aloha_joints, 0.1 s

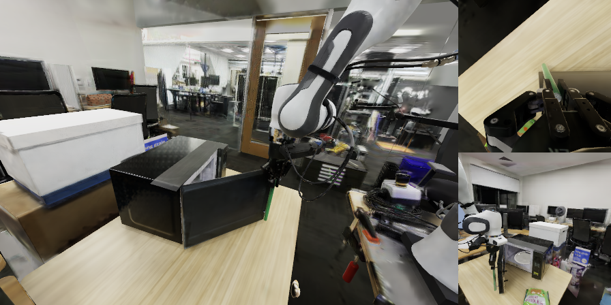R joints -14 17 -3 -146 6 160 15, 414 -135 220, -6 3 -100, 61 79 -1, 15. Camera 360 421 561, 38 -84 -40, -89 -44 8
[-0.238, 0.302, -0.061, -2.540, 0.106, 2.790, 0.264, 0.17]

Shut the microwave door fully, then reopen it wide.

[-0.120, 0.133, -0.010, -2.809, 0.211, 2.899, 0.499, 0.00]
